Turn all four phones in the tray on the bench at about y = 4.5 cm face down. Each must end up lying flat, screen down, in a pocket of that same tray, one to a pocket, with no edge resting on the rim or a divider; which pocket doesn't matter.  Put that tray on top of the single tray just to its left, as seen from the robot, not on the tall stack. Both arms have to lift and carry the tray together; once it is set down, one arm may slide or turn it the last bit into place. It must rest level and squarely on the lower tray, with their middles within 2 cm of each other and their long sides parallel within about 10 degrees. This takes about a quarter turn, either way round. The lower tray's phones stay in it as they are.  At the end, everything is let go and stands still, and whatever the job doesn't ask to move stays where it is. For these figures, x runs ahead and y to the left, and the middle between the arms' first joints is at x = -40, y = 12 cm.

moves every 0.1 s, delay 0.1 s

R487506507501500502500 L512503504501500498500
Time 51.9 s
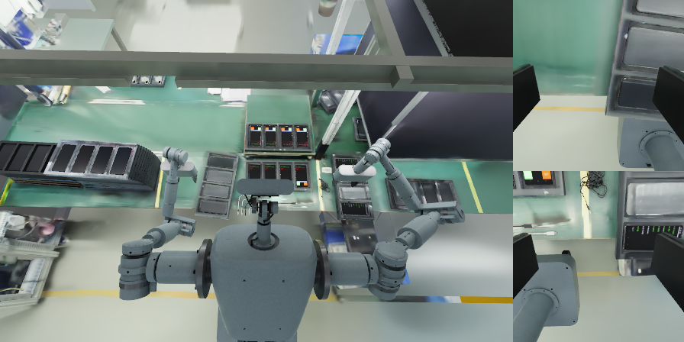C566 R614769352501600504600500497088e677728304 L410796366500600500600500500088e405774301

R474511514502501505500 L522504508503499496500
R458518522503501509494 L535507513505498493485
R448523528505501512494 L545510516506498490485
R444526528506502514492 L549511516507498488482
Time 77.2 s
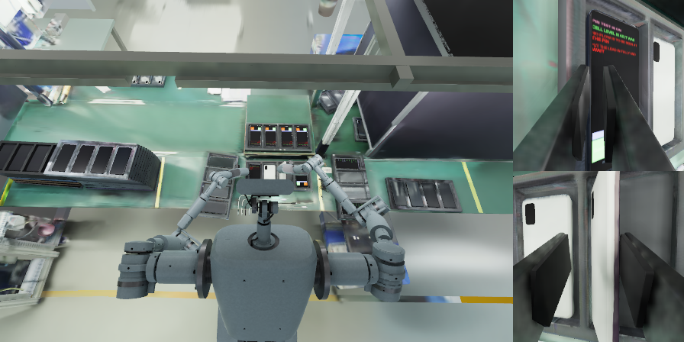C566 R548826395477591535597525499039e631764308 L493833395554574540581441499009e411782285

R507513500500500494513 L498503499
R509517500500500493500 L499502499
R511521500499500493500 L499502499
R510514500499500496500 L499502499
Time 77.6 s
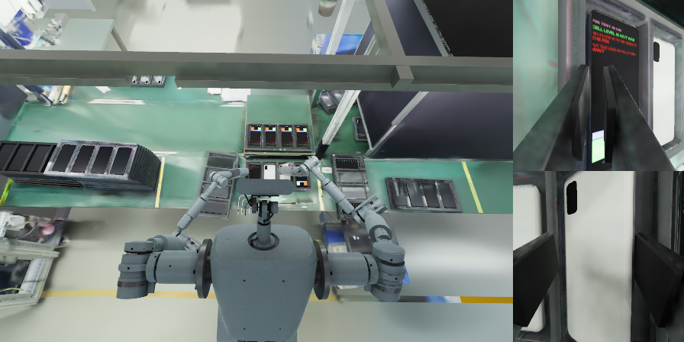C566 R553832395486593534599515499055e629764309 L493833395554574540581441499009e411782285

R508507499 L499502499
R507499500 L499502499
R506494500 L499502499
R512482500501500508500 L499502499
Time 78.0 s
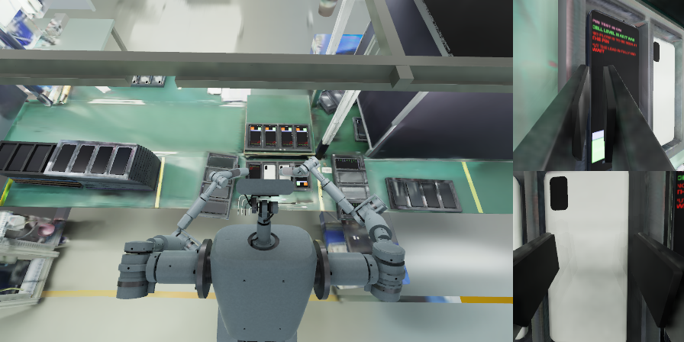C566 R555834394488593534599514499055e631764308 L493833395554574540581441499009e411782285

R519472500501500516500 L499502499
R536479518500500531500 L499502499
R528493518500500524500 L499502499
R538500520499503524500 L499503499
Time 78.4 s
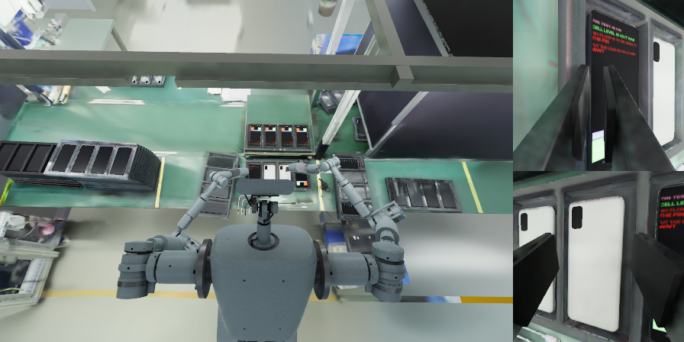C566 R563825398460585534591542501055e646762301 L493833395554574540581441499009e411782285

R520495516500500523500 L499502499
R516506508499503512500 L499502499
R491508497500500509500 L499502499
R489511494500500505500 L499502499
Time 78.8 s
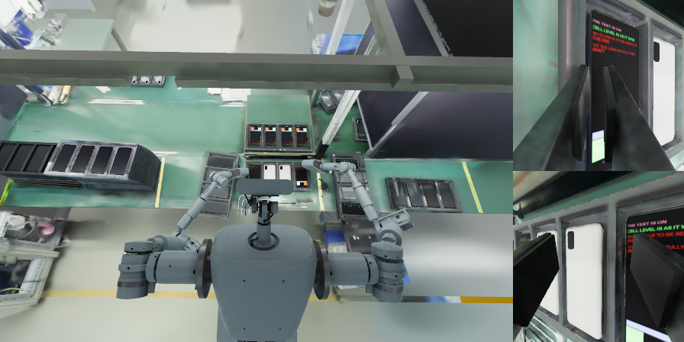C566 R570825403440572535576564500055e651763295 L493833395554574540581441499009e411782285

R489511494 L499502499
R494506496 L499502498
R498501499 L499502499
L499502499
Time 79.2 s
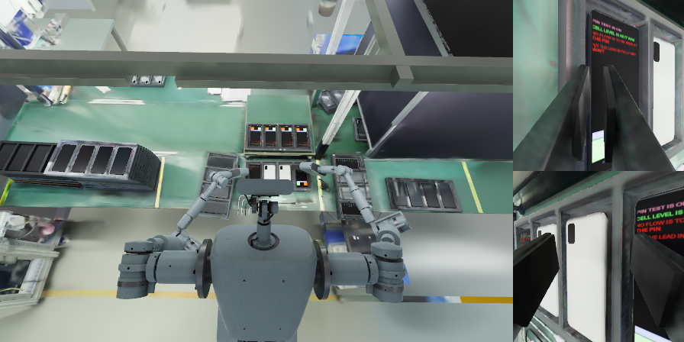C566 R566828401438570535575567500055e649766293 L493833395554574540581441499009e411782285

L499502499
L499502499
L499502499
L499502499
L499502499
R495505498 L499503499
R491510495 L499502499
R491509491 L499502499
R494506489 L499502499
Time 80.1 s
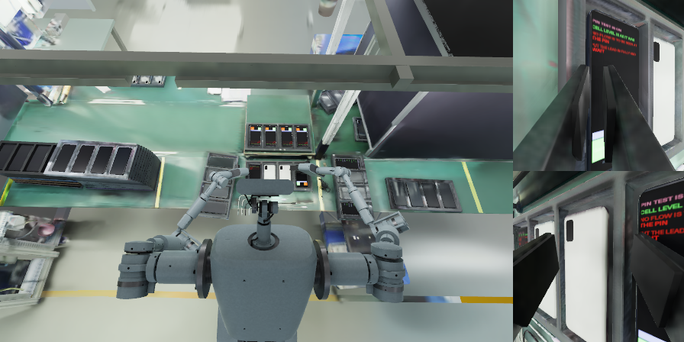C566 R564831400438570535575567500055e648767292 L493833395554574540581441499009e411782285

R497504487 L499502499
R499504487 L499502499
R501504492 L499502499
R504505496 L499502499
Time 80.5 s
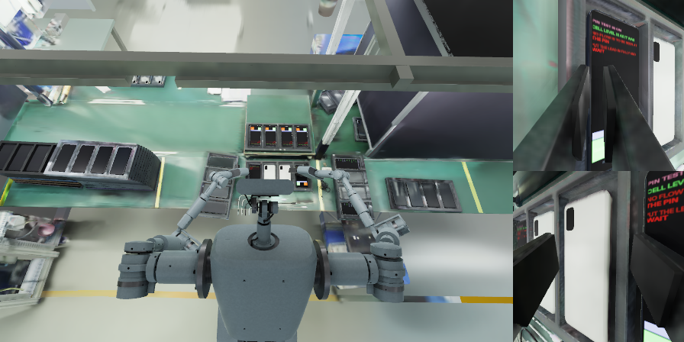C566 R563831397438569536574567501055e649768289 L493833395554574540581441499009e411782285

R510503501 L499502499
R514502503 L499502499
R507492502 L499502498
R499481500 L498502499
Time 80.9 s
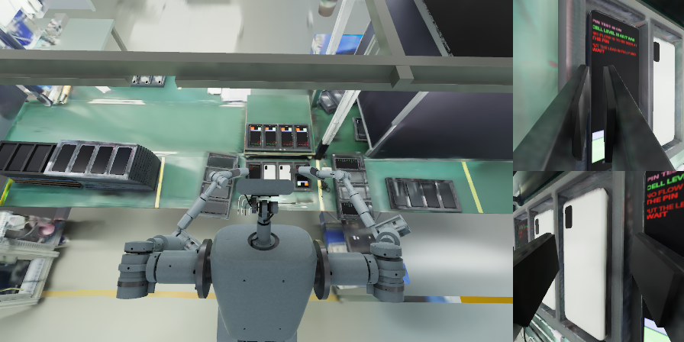C566 R564831396436568535573568500055e649767289 L493833395554574540581441499009e411782285

R511485498500500480500 L499503499
R526492497500500460500 L499503499
R528495502502499454500 L499502499
R523499504501499454500 L499502499
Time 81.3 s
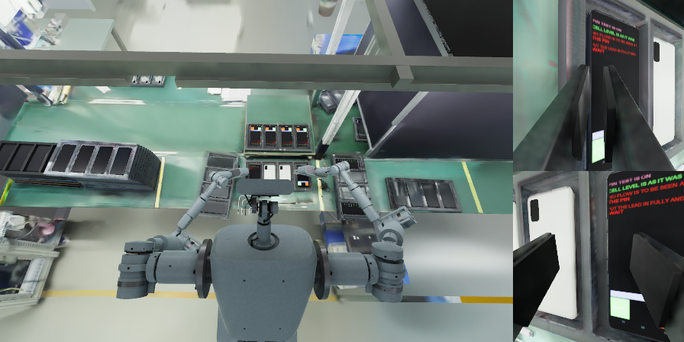C566 R574829394469589534594534498055e651760298 L493833395554574540581441499009e411782285

R510505503501499464500 L499502499
R501510504501499473500 L499502499
R498513501500499486500 L499502499
R494513499 L499502499
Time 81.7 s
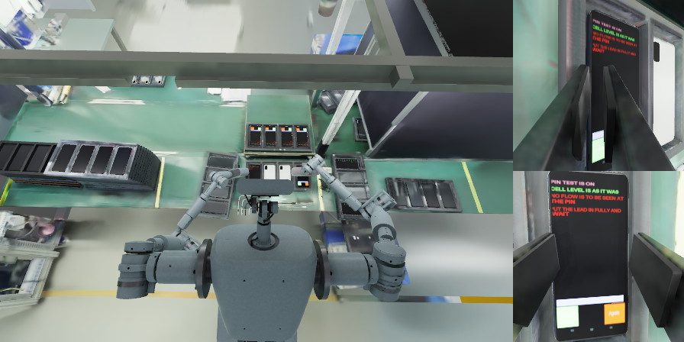C566 R579833394514593534599485499055e636758312 L493833395554574540581441499009e411782285

R495508500 L498502499
R491504500 L499502499
R494504500 L499502499
R499507500 L499502499
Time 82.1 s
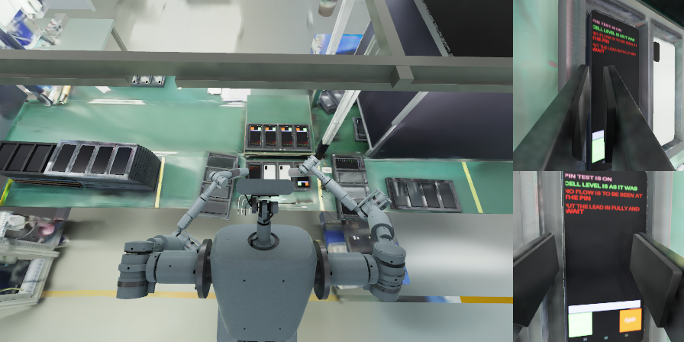C566 R577835395516593534599484499055e633759313 L493833395554574540581441499009e411782285

R501505500 L499503498
L499502499
L499502499
L499503499
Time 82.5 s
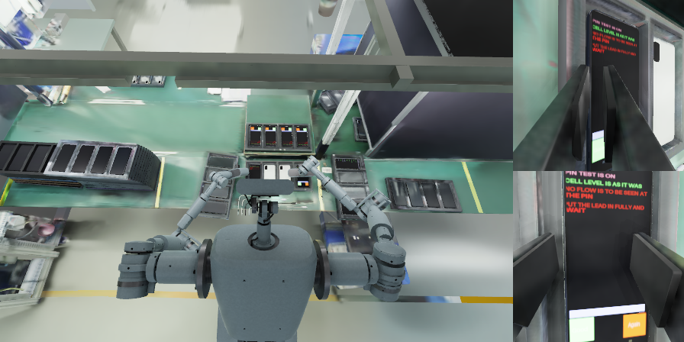C566 R577837395515593534599484499055e632759313 L493833395554574540581441499009e411782285

L499502499
L499502499
L499502499
L499502499
R504501499 L499502499
R508502499 L499502499
R508503500 L499502499
R510504501 L499502499
R506502501 L499502499
R503501500 L499502499
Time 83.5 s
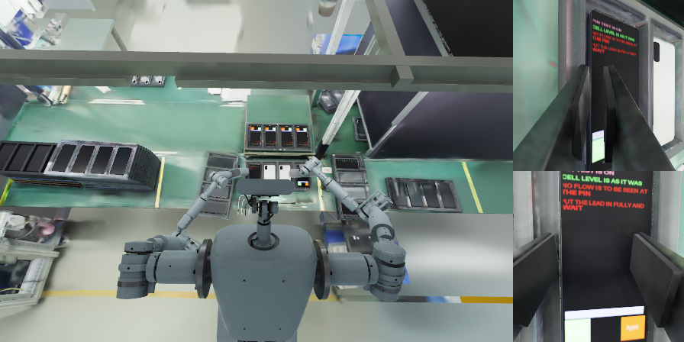C566 R578838395513593534599486500055e634759312 L493833395554574540581441499009e411782285

R502500500 L499502499
R502500501 L499502499
R502501501 L499502499
R503501500 L499502499
R502500500 L499503499
R502500501 L499503499
R502500501 L499502499
R502500500 L499502499
R504498501 L499502499
R506495503 L499502498
R505494503 L499502499
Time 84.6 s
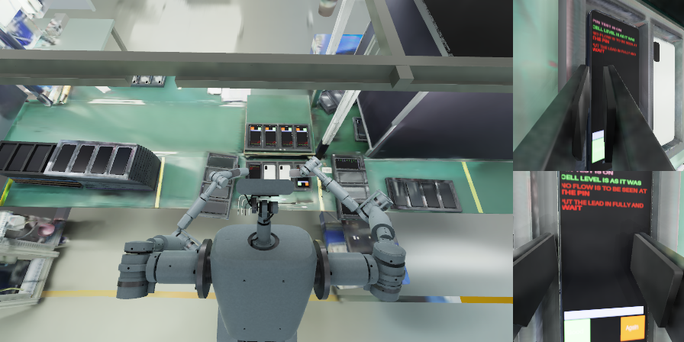C566 R578838395513593534599486500056e634759312 L493833395554574540581441499009e411782285

R503494501 L499502499
R503493500 L498502499
R503491500 L499502499
R504491500 L499502499
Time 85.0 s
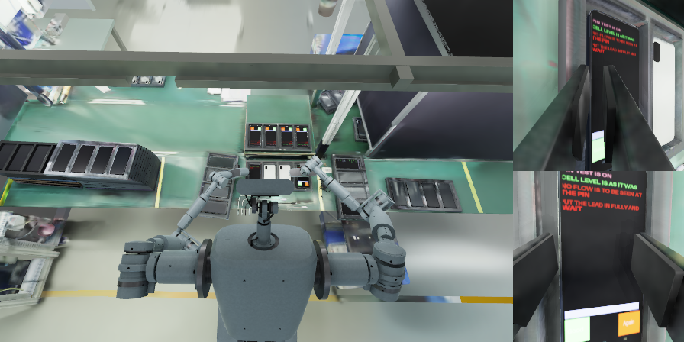C566 R578835395513593534599486500056e635759312 L493833395554574540581441499009e411782285

R505491499 L499502499
R506490499 L499503499
R507490499 L498502499
R508490500 L499502499
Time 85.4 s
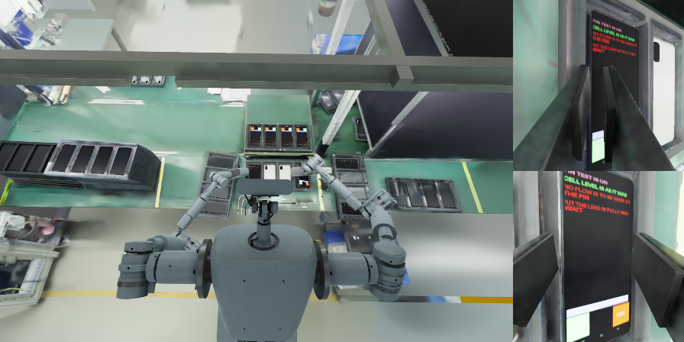C566 R579830394513593534599486500056e637757313 L493833395554574540581441499009e411782285

R509490500 L499502499
R510490500 L499502499
R511490500 L499502499
R510491501500500500493 L498502499
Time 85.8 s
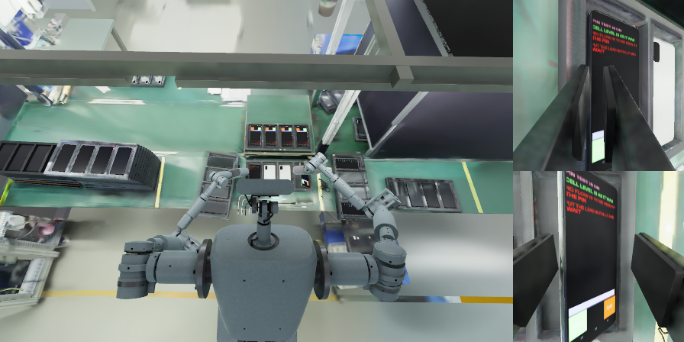C566 R582826394513593534599486500056e640756313 L493833395554574540581441499009e411782285

R509493501500500500493 L499502499
R508495500500500500489 L499502499
R506495500500500500491 L499502499
R502498501500500500480 L499502499
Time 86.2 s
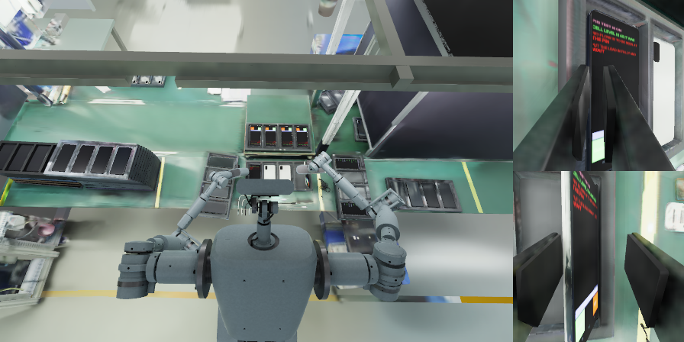C566 R587824394514593534599485499045e643754312 L493833395554574540581441499009e411782285

R498502501500500500482 L499502499
R496504500500500500478 L499502499
R496505500500500500483 L499502499
R498504500500500500483 L498502499
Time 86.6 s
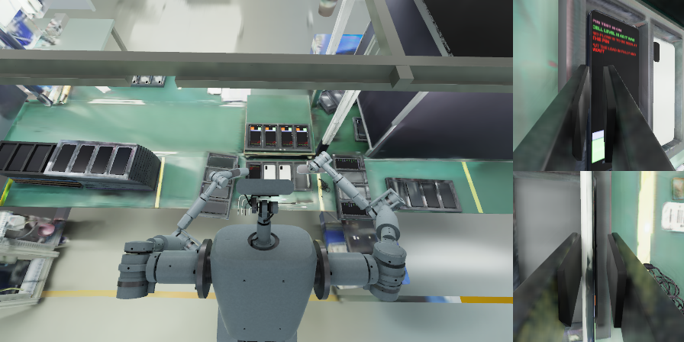C566 R587824394515593534599485499016e643754312 L493833395554574540581441499009e411782285

R500502500500500500487 L499502499
R500501500500500499492 L499502499
R500500500500500500492 L499503499
R500500500500500500492 L499503499
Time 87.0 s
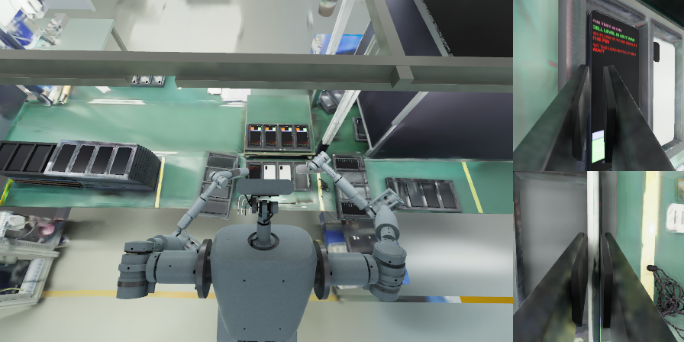C566 R586825395515593534599485499008e643755312 L493833395554574540581441499009e411782285

L499502498
L499502499
L499502499
L499502499
L499502499
R500498500500500503492 L498502499
R498496500500500506492 L498502499
R491497499500500510492 L499502499
R485498500500500513492 L499502499
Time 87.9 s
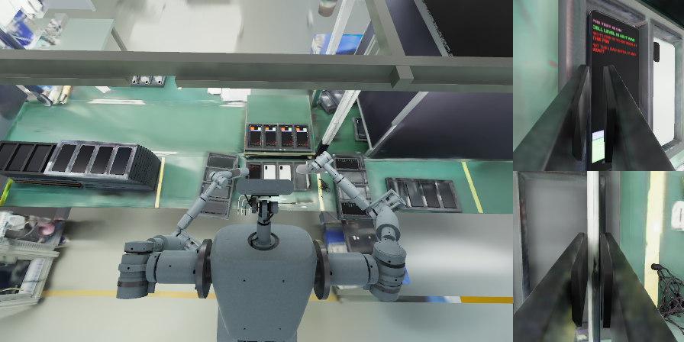C566 R586825394511594534599489499008e644755312 L493833395554574540581441499009e411782285

R481499500500501515492 L499502499
R478500500500501515492 L499502499
R481502500500500514492 L499502499
R483502500500500514492 L499503499
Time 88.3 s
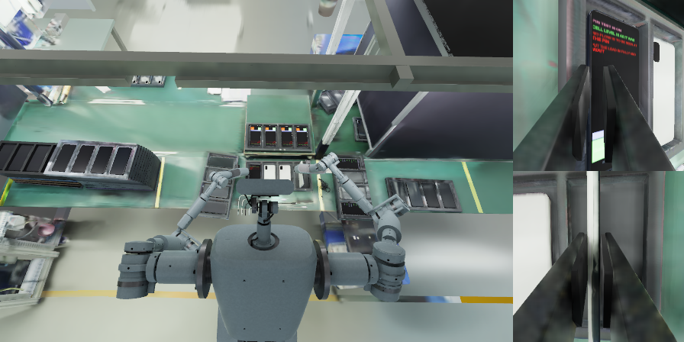C566 R576824394488593534599513499008e648757307 L493833395554574540581441499009e411782285

R490503499500500511505 L499502499
R495504499500500508500 L498502499
R499502499500500504514 L498502499
R503499500500501501514 L499502499
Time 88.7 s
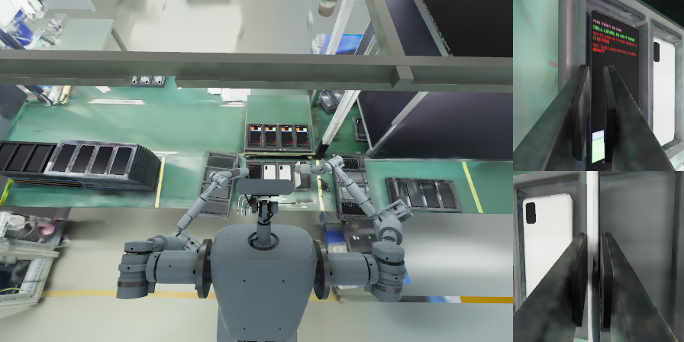C566 R572825394475591534596527499013e650758302 L493833395554574540581441499009e411782285

R504502500500500498525 L499502499
R506506500500500496520 L499502499
R507511500500500494519 L499499499
R507514500500500493513 L500495499
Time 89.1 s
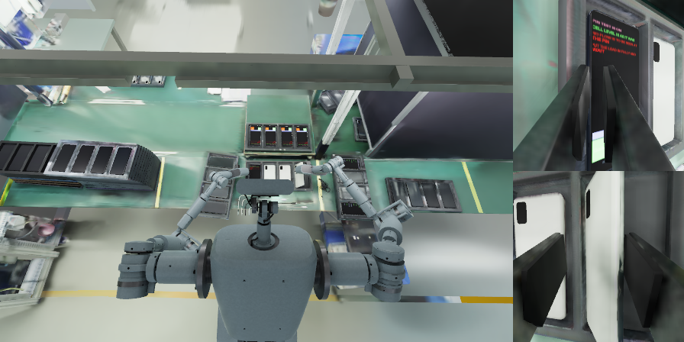C566 R575827394478591535597524499047e650759302 L492833395554574540581441499009e411782285

R509517500500500493500 L504490502499500499508
R511520500500500494500 L507488504499500499508
R509514499500500497500 L509488506500500499510
R508507499 L512489507500500499508
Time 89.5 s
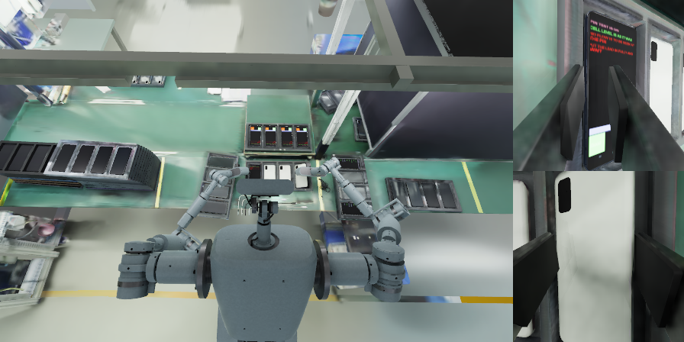C566 R579834395487593535599514499055e648759303 L493831396554575539581442500020e412782287

R507499500 L513490507500500499511
R507494500 L514490508501501498509
R512484500500500508489 L514492508500500498512
R518477500500500516489 L513493508500500499509
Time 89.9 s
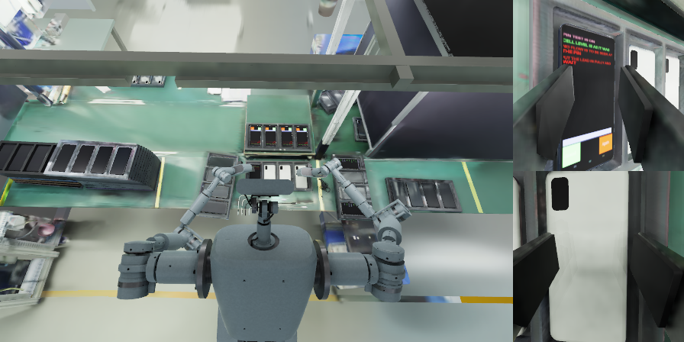C566 R580834394487593534599515499055e650759302 L497827398555574539580440499034e415781290

R518486502500501523473 L514493508500500499510
R510497502500500529476 L515495508500500499507
R511510500499501522479 L516495508500500499507
R513518500499502514485 L515496507500500499505e503494512
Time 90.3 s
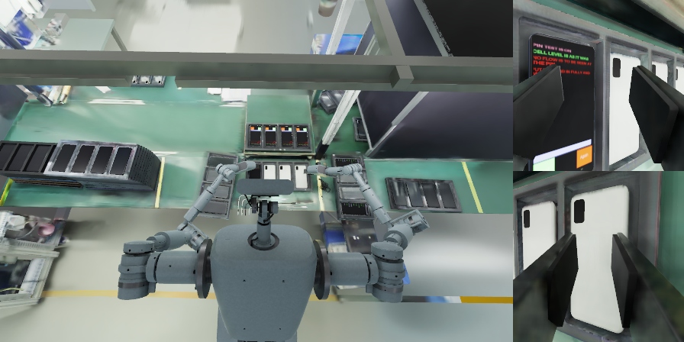C566 R585828395453581535587550500021e662757291 L504825402556573538579439499052e419779294

R506516498499500507494 L515497507e503494512
R503512499 L515499506
R501507499 L513504502500500496500
R502506497 L513507497500500492500
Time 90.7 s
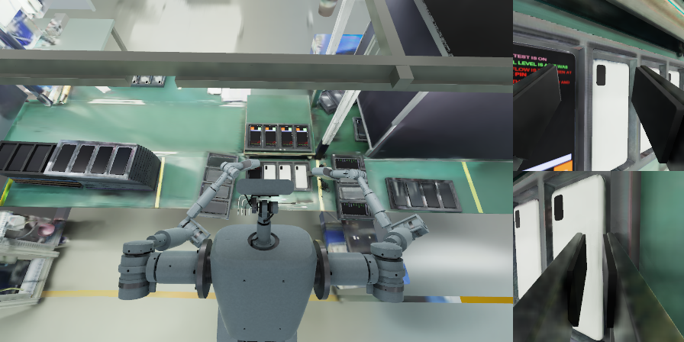C566 R588833395446577534582558499011e663759287 L511824404558572539578437499055e422777298

R505505496 L510510494500500495500
R507505496 L510511493
R505504497 L507506496e498500501
R502502498 L503502499e495499503
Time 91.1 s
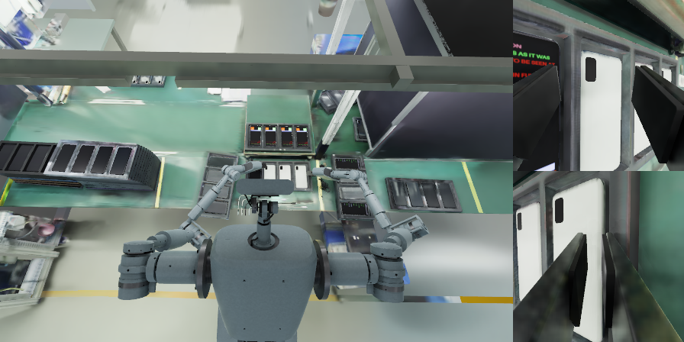C566 R588833395445576535581559500010e663759287 L514827403562568539574433499055e423778296

R501502499
R501502499
R501502499
R501502499
R501502499
R502502499
R501502499 L504506496
R501502499 L508512493
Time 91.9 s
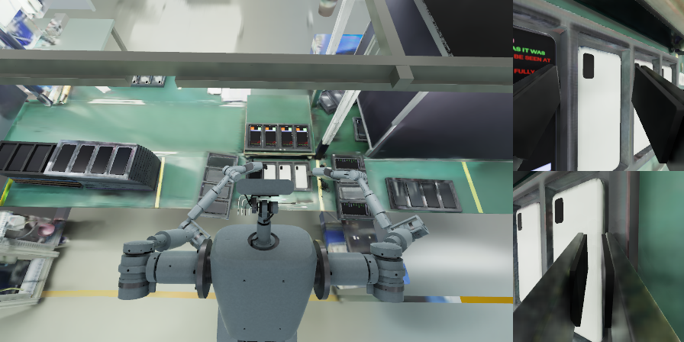C566 R589833395445576536581559499009e663759286 L516828402562568539574433499055e422778296

R501502499 L507512489
R501502499 L506507488
R501502499 L504505487
R501502499 L502503487e491504494
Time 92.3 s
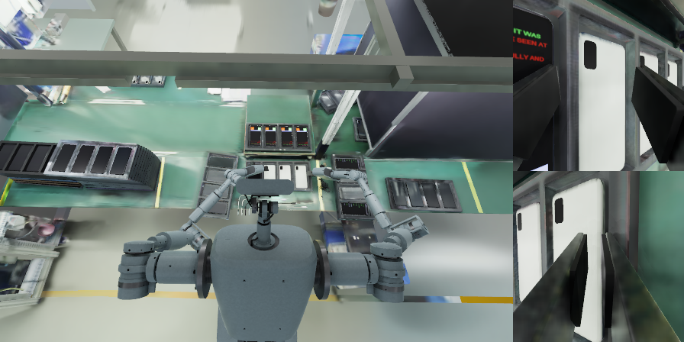C566 R589833395445576535581559499009e663759286 L518831399562568540574433498055e423779293

R501502498 L499504491e488502499
R501502499 L496504497
R501502499 L491503501
R501502499 L486502504
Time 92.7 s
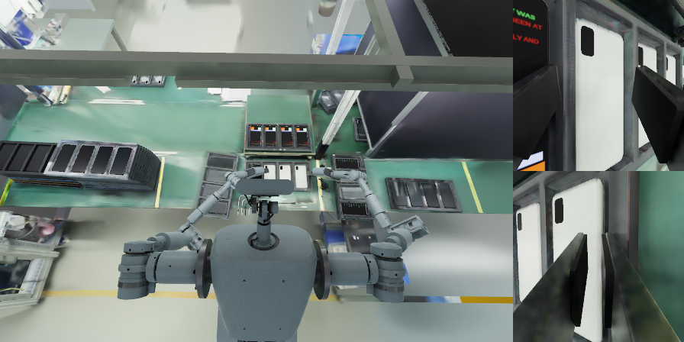C566 R589833395445576536581559499009e663759286 L518831396563567539574432498055e420780292

R501502499 L493492502
R501501499 L500482501
R500500500 L500500500500500500500
L500500500500500500500
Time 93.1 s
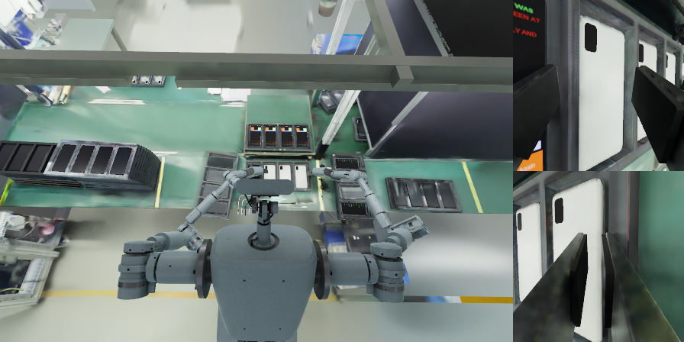C566 R589833395445576536581559499009e663759286 L517830395563568537574433499055e419780293

R500500499 L497499497
R500499499 L498496501
hold
hold
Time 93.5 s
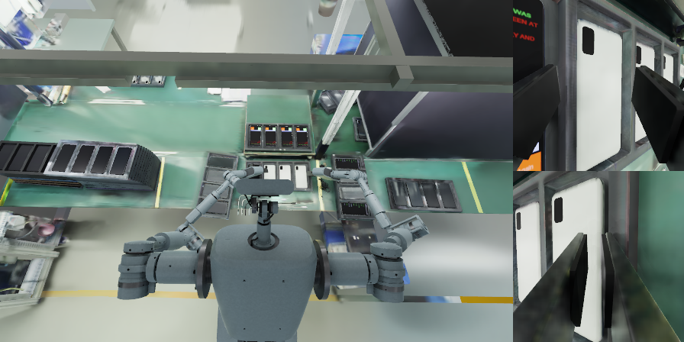C566 R589833395445576535581558500009e663759286 L517829396563568538574433499055e419780293

hold
R502502499 L499496501500499502500
R503504498 L498493503501498505500
R502503498 L485493500501499521500
R501501499 L472496496500500536500
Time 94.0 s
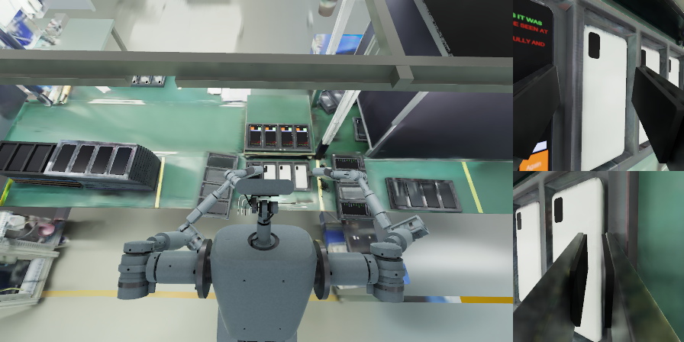C566 R589833395445576535581559500009e663759286 L515829396559570539577436500055e420779293

L476495500501501542500
R501502499 L480501502500501545500
R501502499 L487505503501501536500
R501501499 L490510503501501527500
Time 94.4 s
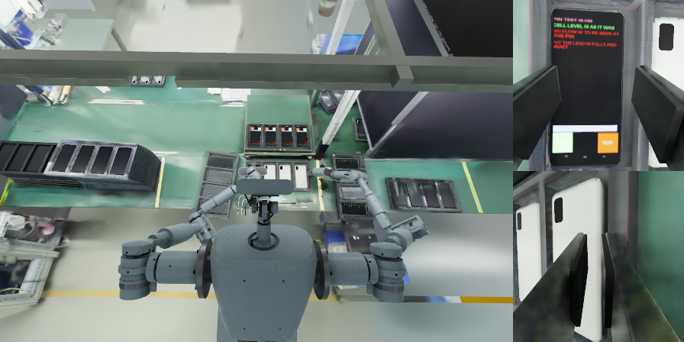C566 R589833395445576536581559500009e663759286 L503830395502592539600497500055e435770307

R501501499 L498511501500500514500
R501502499 L508505501500500503500
R501502499 L506501501e510500495
R501501499 Le506502494
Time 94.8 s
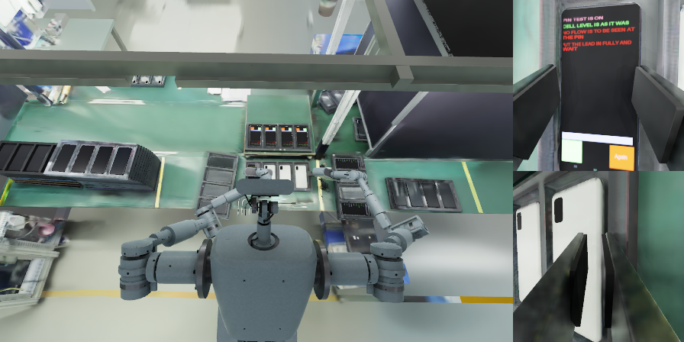C566 R589833395445576536581559500009e663759286 L502833396486591539599516500055e445763311

R501501499
R501502499
R501502499
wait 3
L503504499
L506507498501501500500
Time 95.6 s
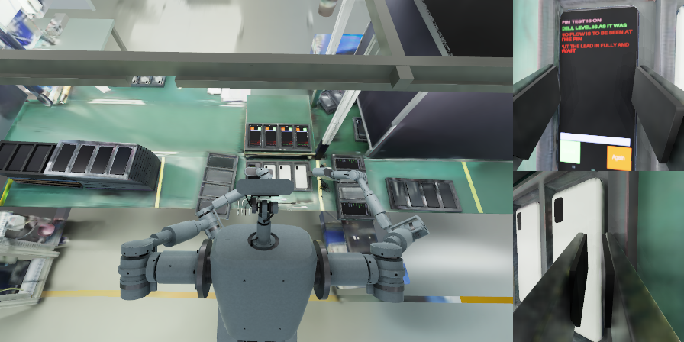C566 R589833395445576536581559500009e663759286 L503834396486591539599515500055e446764310

R501501499 L508505499
L508503499
R501502499 L504502500
R501502499 L500503500
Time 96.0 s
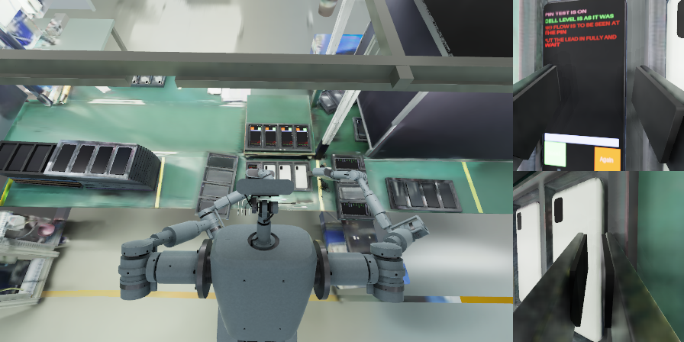C566 R589833395445576536581559500009e663759286 L505836395486591540599516499055e448763309

R502501499 L499504500
R501501499 L499504500
R501502499 L499502500
hold
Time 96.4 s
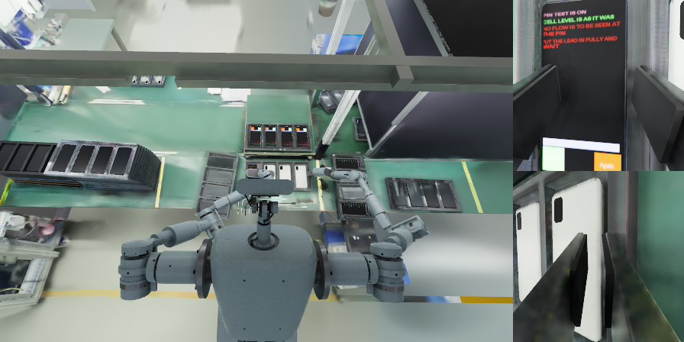C566 R589833395445576536581559500009e663759286 L505837396486591540599516499055e448763309

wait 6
L496502500
L490504499
L489505499
L490505501
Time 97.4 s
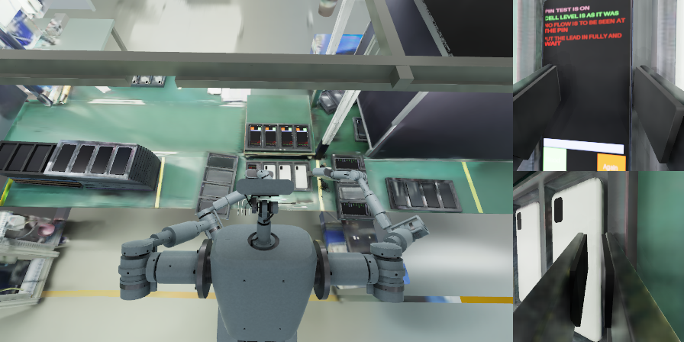C566 R589833395445576536581559499009e663759286 L504838395487591540599514499055e446764309

L494503501
L497501500
L497501500
L497501500
L497501500
L497502500
L497501500
L497501500
L497501500
L497501501
L497498502
L498495503
L498494502
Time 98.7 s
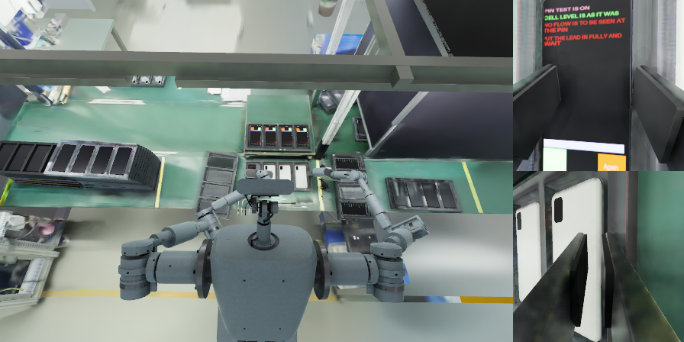C566 R589833395445576536581559499009e663759286 L504838395488591540599513499055e445765308

L498493501
L497492500
L497491500
L496491500
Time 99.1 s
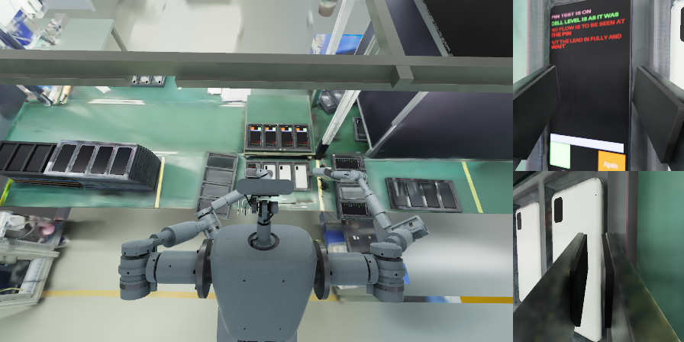C566 R589833395445576536581559499009e663759286 L504834395488591540599513499056e445765309

L495491499
L494490499
L493490499
L492489499
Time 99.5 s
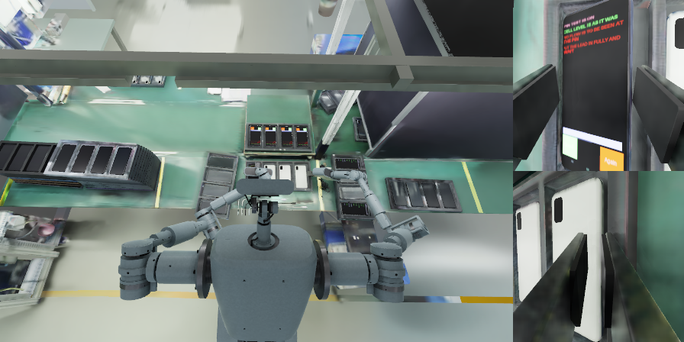C566 R589833395445576536581559499009e663759286 L502830395488591540599513499056e444765309

L491489499e499503497
L490490500e498503497
L489492500
L490492500499500501493
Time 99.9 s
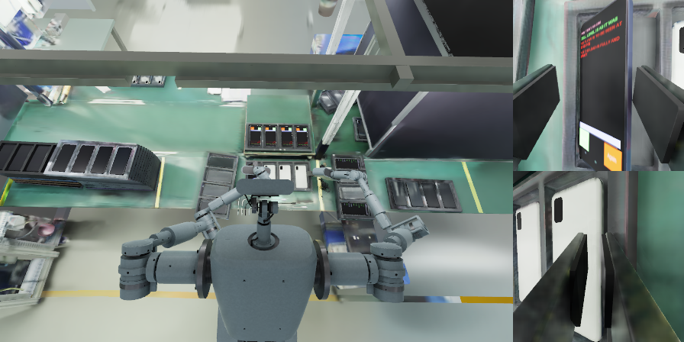C566 R589833395445576536581559499009e663759286 L499825395488591540599513499056e442766308

L491493500499500501494
L493494501500500500490
L494495501501500500491
L497500501500500500480
